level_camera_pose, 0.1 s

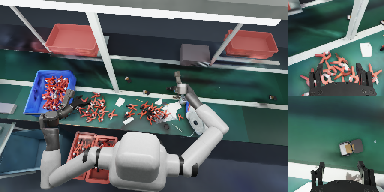R 264 1051 536, -4 88 47, 100 2 5, 72. L -406 912 376, 39 58 72, 88 -1 -47, 72. Camera 1130, 2 92 40, 100 -2 0
R566763384496588547600502505072 L398728344539558572588499453072

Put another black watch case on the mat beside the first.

R567764387499588547600501500072
